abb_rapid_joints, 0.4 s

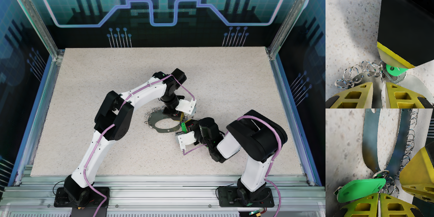R joints 33 104 18 55 1 -88, 306 -105 18, 71 47 -52, 46 25 85, 3. L joints -41 140 117 -58 26 71, 334 -75 35, -18 -40 -90, -91 41 0, 15. Camera -159 -2 953, 50 1 -86, 0 -100 -1
T_ROB_R: MoveAbsJ [33.4,103.8,17.6,55.1,0.5,-88.2], vmax, fine, tool0;
T_ROB_R: g_MoveTo 3.2;
T_ROB_L: MoveAbsJ [-40.7,139.9,116.6,-58.0,25.5,70.5], vmax, fine, tool0;
T_ROB_L: g_MoveTo 15.1;

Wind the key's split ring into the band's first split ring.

T_ROB_R: g_MoveTo 0.0;
T_ROB_L: MoveAbsJ [-42.1,140.9,118.1,-58.9,22.0,68.7], vmax, fine, tool0;
